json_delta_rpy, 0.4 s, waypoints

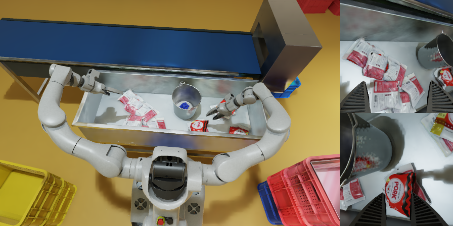R 490 -263 178, 6 47 -88, -14 -87 -47, 50. L 525 400 321, 32 -52 -79, -22 -85 47, 119. Camera -193 -10 1285, 53 3 -85, 8 -100 1

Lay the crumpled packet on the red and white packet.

{"done": true}
